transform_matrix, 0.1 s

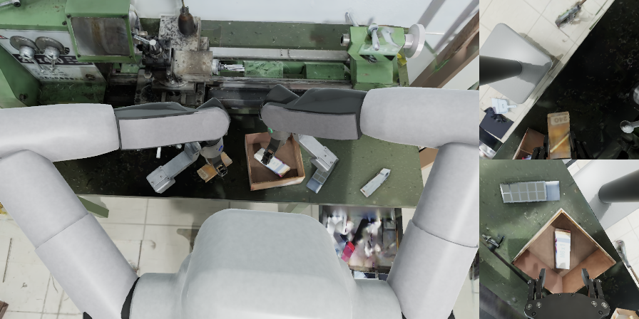R 370 -47 117, 0 0 -100, -80 60 0, 63. L 315 115 135, 0 0 -100, 76 64 0, 37. Camera 61 39 971, 31 1 -95, 4 -100 0
right matrix: -0.602 -0.798 0.003 0.370 -0.798 0.602 0.000 -0.047 -0.002 -0.002 -1.000 0.117; gripper: 0.063
left matrix: -0.645 0.764 -0.002 0.315 0.764 0.645 0.003 0.115 0.004 0.001 -1.000 0.135; gripper: 0.037

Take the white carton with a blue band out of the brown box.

right matrix: -0.596 -0.803 0.004 0.368 -0.803 0.596 0.000 -0.047 -0.002 -0.003 -1.000 0.101; gripper: 0.048
left matrix: -0.645 0.765 -0.001 0.315 0.765 0.645 0.004 0.115 0.004 0.001 -1.000 0.135; gripper: 0.025
